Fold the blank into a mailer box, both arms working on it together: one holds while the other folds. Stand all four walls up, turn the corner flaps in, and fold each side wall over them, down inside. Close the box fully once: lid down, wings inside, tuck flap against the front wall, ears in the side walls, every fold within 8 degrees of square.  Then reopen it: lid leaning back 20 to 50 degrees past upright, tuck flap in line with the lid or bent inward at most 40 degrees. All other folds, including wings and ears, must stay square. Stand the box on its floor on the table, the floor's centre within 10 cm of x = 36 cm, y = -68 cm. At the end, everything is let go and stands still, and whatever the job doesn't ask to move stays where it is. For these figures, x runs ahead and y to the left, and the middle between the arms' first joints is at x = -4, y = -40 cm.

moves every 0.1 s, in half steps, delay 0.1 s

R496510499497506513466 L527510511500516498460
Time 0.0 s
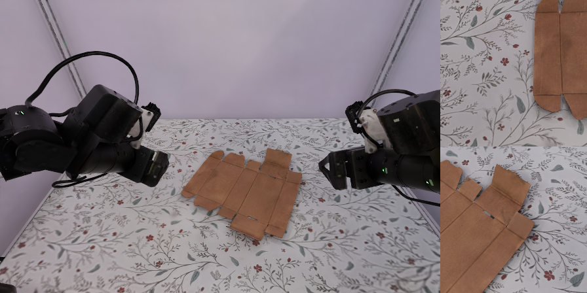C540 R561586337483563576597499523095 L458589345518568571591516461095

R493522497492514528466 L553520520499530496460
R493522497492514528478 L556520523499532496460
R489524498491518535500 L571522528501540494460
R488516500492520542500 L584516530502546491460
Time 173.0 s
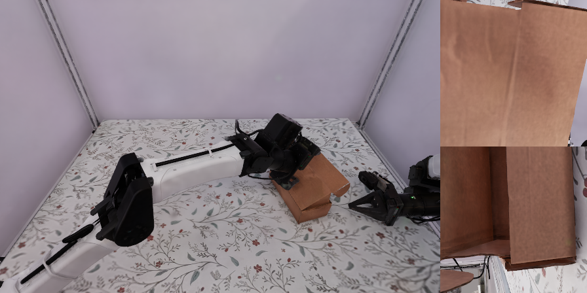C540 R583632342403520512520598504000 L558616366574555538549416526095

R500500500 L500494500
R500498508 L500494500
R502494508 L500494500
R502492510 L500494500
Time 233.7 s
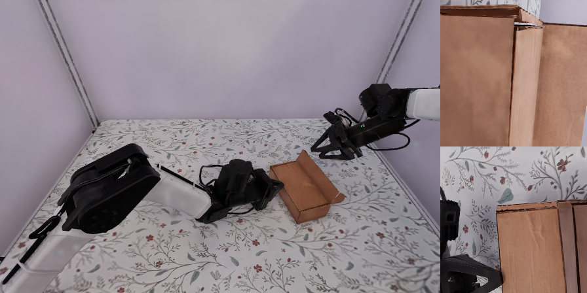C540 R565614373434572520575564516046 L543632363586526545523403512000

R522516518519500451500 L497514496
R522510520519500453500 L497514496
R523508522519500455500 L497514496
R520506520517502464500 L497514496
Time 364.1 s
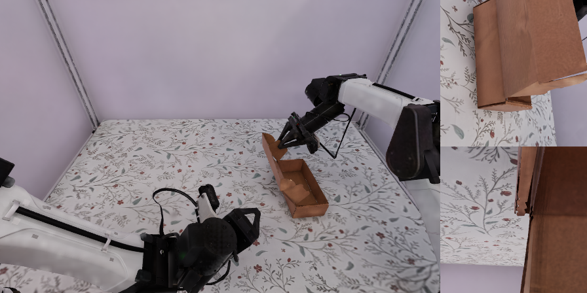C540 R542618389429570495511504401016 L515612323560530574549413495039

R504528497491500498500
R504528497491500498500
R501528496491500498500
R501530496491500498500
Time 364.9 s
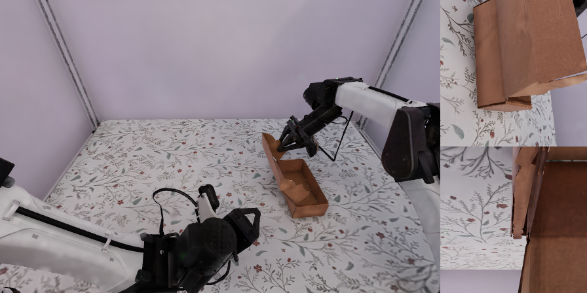C540 R542621388429570493511501401015 L515612323560530574549413495039

hold
hold
hold
hold
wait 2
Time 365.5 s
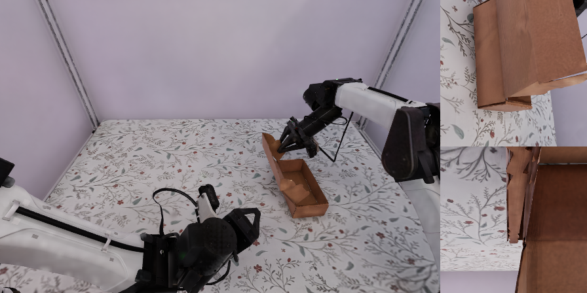C540 R542622388429570492511500401015 L515612323560530574549413495039

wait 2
R500498500
R502498498
R501496496
R502490498
R500482500506500501500
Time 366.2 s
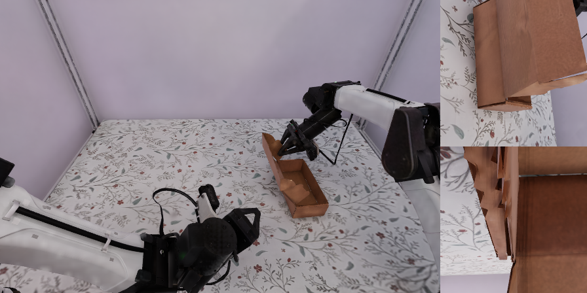C540 R543625386430571490511497401015 L515612323560530574549413495039

R500476502508500500500
R500470502508500500500
R500468500511500502500
R500464502511500502500
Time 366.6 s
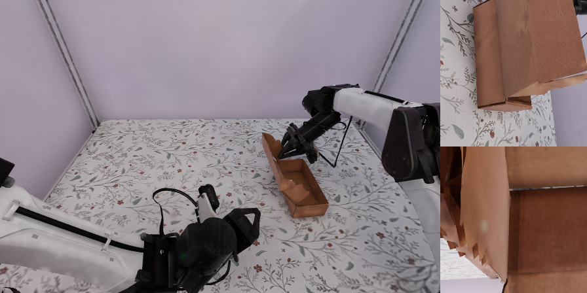C540 R543626386430571489511496401015 L515612323560530574549413495039

R501464504511500502500
R498460509513500502500
R498460509513500502500
R498460509513500502500
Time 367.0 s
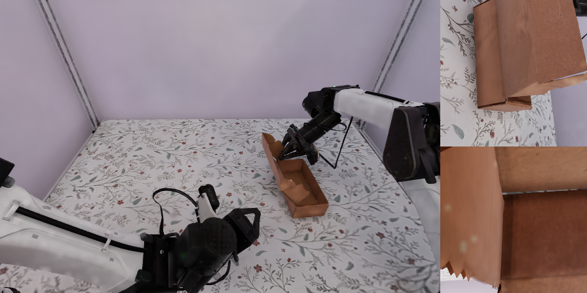C540 R543626385430571489511495401015 L515612323560530574549413495039

R500464508511500502500
R501476506506500501500
R501492504
hold
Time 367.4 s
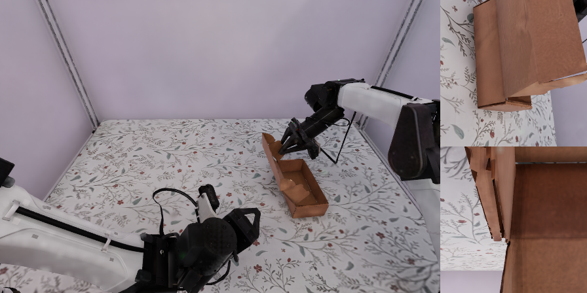C540 R543621386429570493511500401015 L515612323560530574549413495039

R500504502
R500506500
R500508498
R501512496
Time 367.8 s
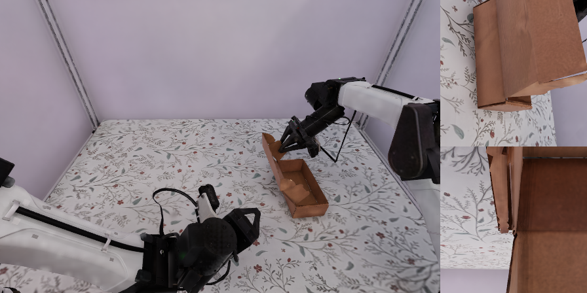C540 R543620387429571494511502401015 L515612323560530574549413495039

R502510498
R502510498
R500510498
R500512498
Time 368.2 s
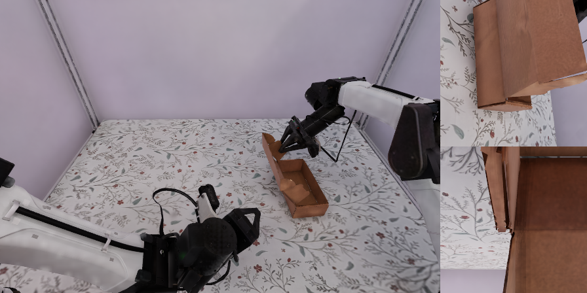C540 R543620386430571493511501401015 L515612323560530574549413495039

R500512500
R500512500
R500512500
R500510500
R500506500
hold
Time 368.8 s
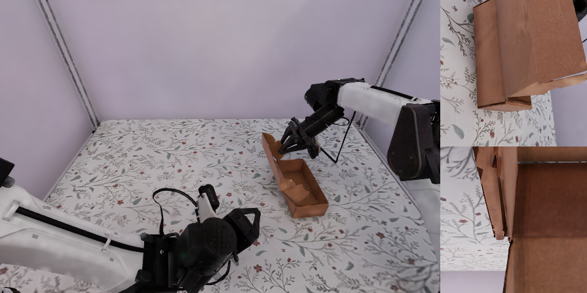C540 R543621386430571493511500401015 L515612323560530574549413495039

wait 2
R500498498
hold
R501498496
R501498496
R501500494
R501498494
R501496494
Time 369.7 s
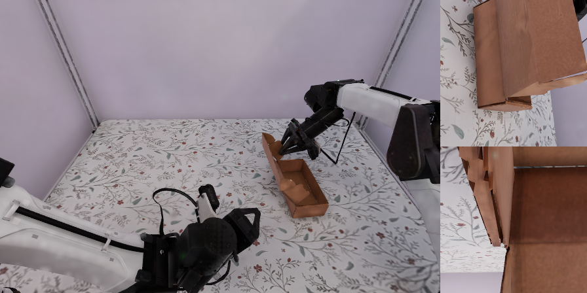C540 R543622386430571491511499401015 L515612323560530574549413495039

R500490498
R500488500
R500484500
R500484500
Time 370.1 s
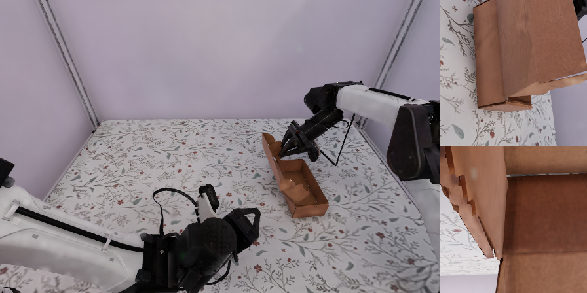C540 R543623385430571491511498401015 L515612323560530574549413495039

R500484500
R500482500
R498478502506500501500
R498480502
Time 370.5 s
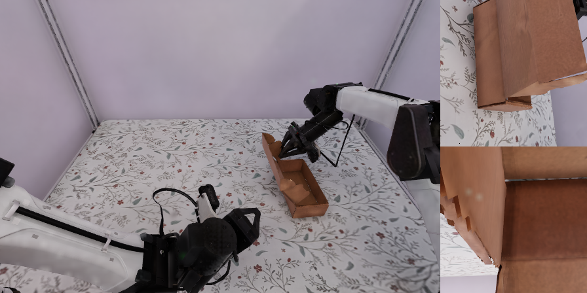C540 R543624385430571491511498401015 L515612323560530574549413495039

R500486502
R500496500
hold
R500506498
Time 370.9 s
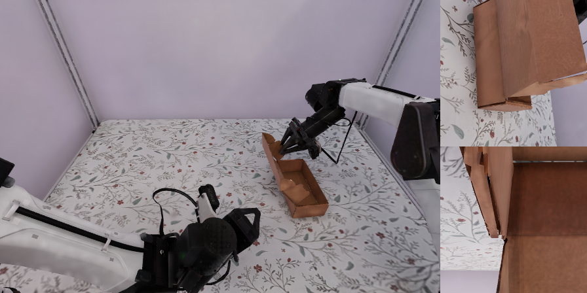C540 R543621385430571493511501401015 L515612323560530574549413495039

R500506498
R500504500
R500504500
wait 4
R500502498
hold
R500504498
R499502496
R501504496
R501502494
R504498501500500500511
R506492509500500500511
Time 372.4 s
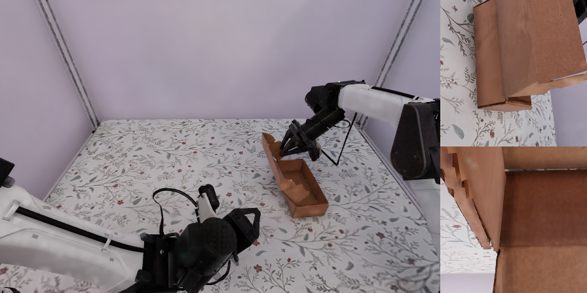C540 R543622385430571492511499401017 L515612323560530574549413495039

R518484510502500491518
R529482512505500485511
R538492506501500477507
R545502501501500473500
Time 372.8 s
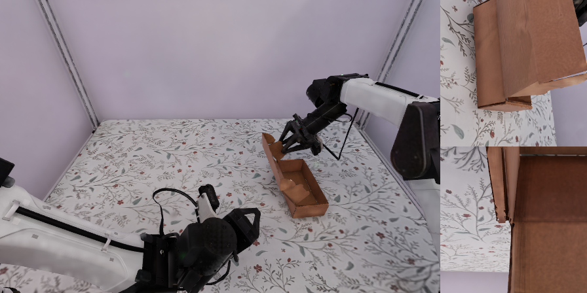C540 R544617386433574495511503401036 L515612323560530574549413495039

R554516505498500472505
R561534508497500468505
R560552512497502466500
R555572511495502466500
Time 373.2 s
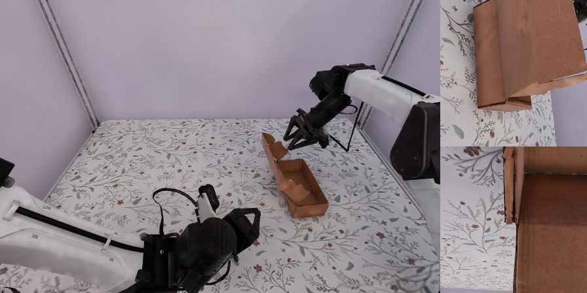C540 R550616388443582498511505401040 L515612323560530574549413495039

R545582509493502467500
R537586509495500466500
R524584507496500470500
R512580508497500474500
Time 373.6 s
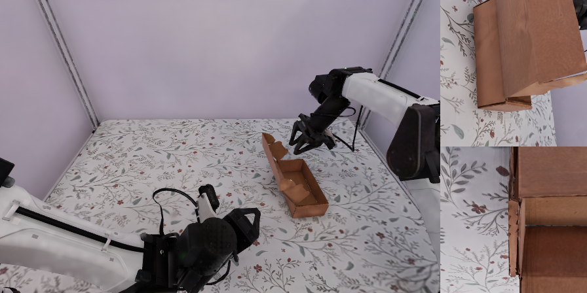C540 R556623389455589499510503401040 L515612323560530574549413495039

R503576505498500478500
R495574503496500480500
R494570501494500483500
R498558502495502487500
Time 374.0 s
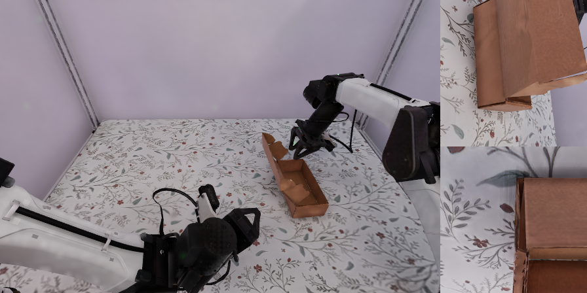C540 R555629390462593499511504401040 L515612323560530574549413495039

R502554502496502489500
R502550502496502491500
R500550500494502491500
R496550499494500491500
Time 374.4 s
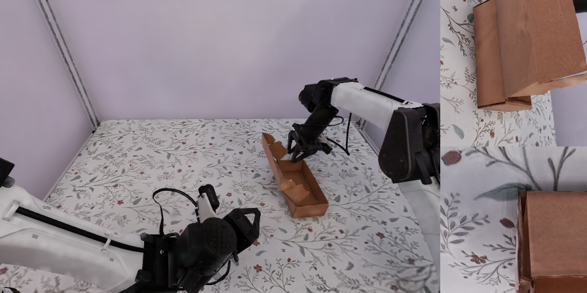C540 R555632390465594500511504401040 L515612323560530574549413495039

R495550497494500491500
R498546498494500491500
R500538500494502493500
R504536499495502495500
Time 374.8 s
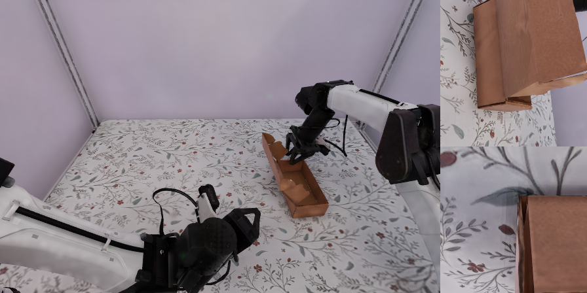C540 R554634390467594499511503401040 L515612323560530574549413495039

R504534499495502495500
R504532499495500495500
R504530497495500497500
R502522498
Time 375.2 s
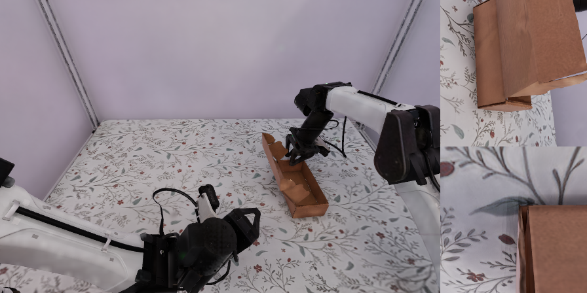C540 R554636390468595498511502401040 L515612323560530574549413495039

R500506500
hold
hold
hold
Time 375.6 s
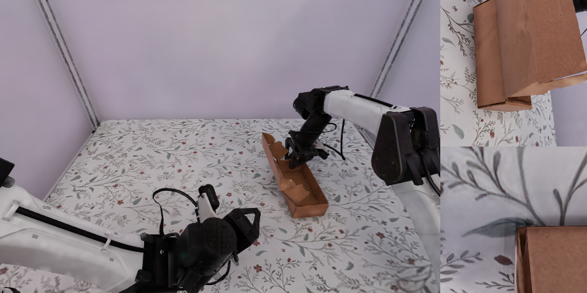C540 R554639390469595497511500401040 L515612323560530574549413495039

R500496498
R500496498
R500496498
R500494500
R498492500
R498490502
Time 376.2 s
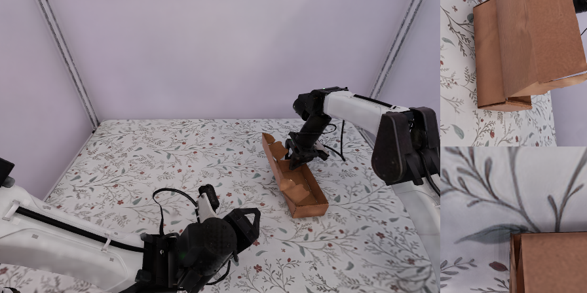C540 R554639389469595496511500401040 L515612323560530574549413495039

R498492502
R498492502
R498492502
R498492502
R498492502
R498492502
R498492502
R498492502
R500492500502500500490
R500492498502500500490
R500492498502500500485
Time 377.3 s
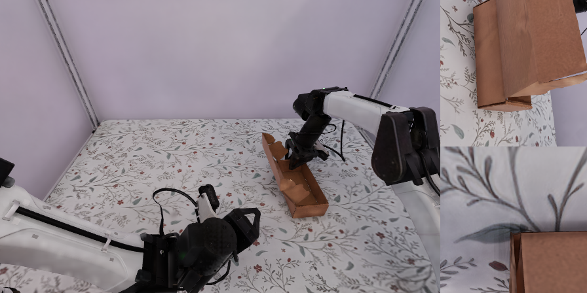C540 R554639389469595496511500401031 L515612323560530574549413495039

R500494498500500500491
R502496498500500500495
hold
hold
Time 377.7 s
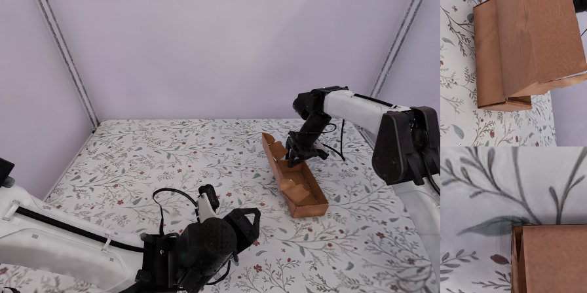C540 R554639389469595497511500401023 L515612323560530574549413495039

hold
R502498500500502500493
R502498500500502500493
R502500500500502500495
hold
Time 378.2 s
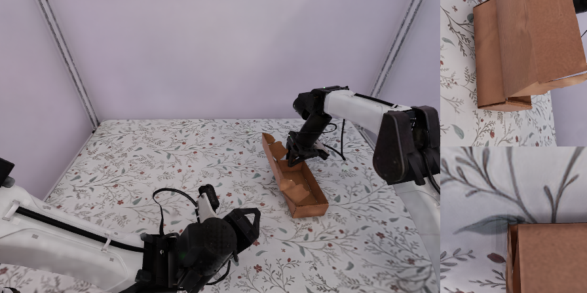C540 R554638389469595497511500401017 L515612323560530574549413495039

hold
hold
R500500502500500500494
R500500502500500500494
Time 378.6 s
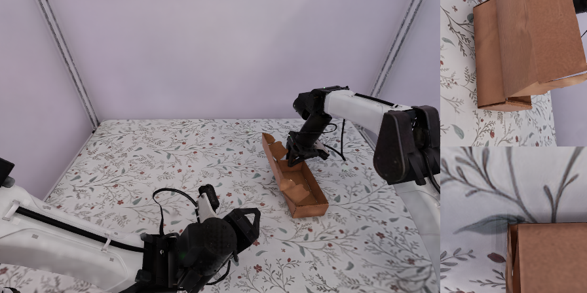C540 R554638389469595497511500401015 L515612323560530574549413495039

hold
hold
hold
hold
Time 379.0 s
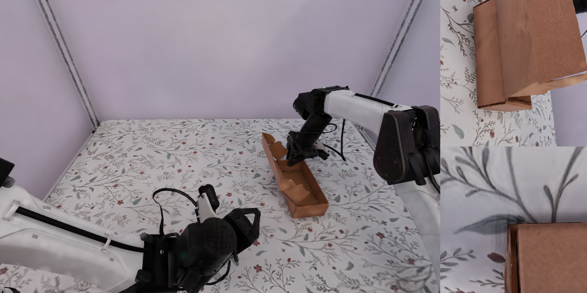C540 R554638389469595497511500401011 L515612323560530574549413495039

hold
hold
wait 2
R502504498
R501506496
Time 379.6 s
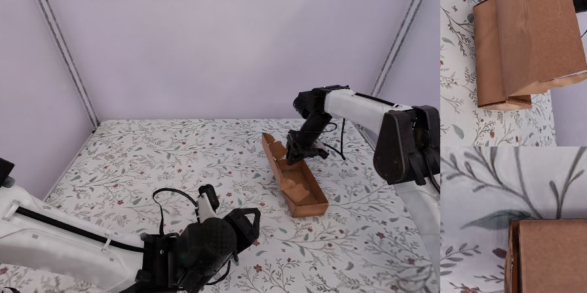C540 R554638389468595498511501401011 L515612323560530574549413495039

R501506496
R501506496
R501506496
R501506496
R501506496
R501506496
R501506496
R500504498
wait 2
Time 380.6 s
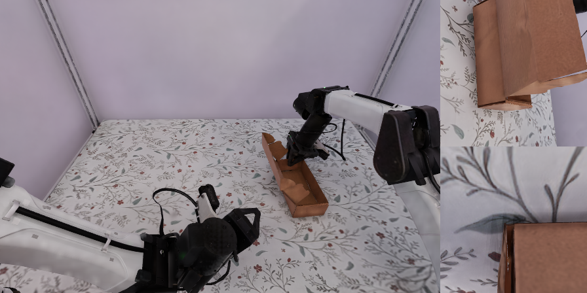C540 R554638389469595497511500401011 L515612323560530574549413495039

hold
hold
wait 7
R500504500
R500504498
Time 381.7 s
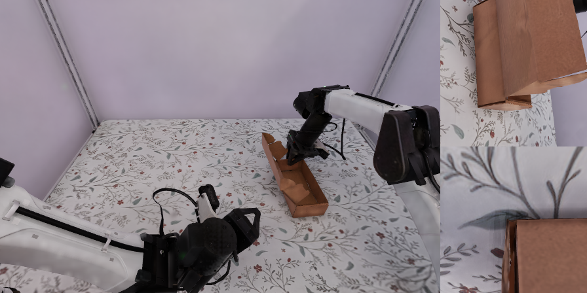C540 R554638389468595497511501401011 L515612323560530574549413495039

R502504500
R502504500
R502504500
R500504498
R500504498
R500504498
R500504498
R500504498
R500504498
R502504498
R502504500
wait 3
R498502500500500500526
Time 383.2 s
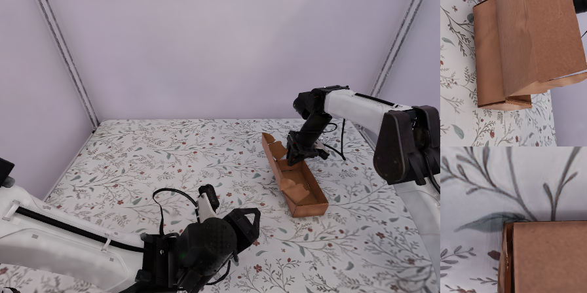C540 R554638389469595497511500401011 L515612323560530574549413495039

R498502500500500500526
R500502500500500500517
R500500502
hold
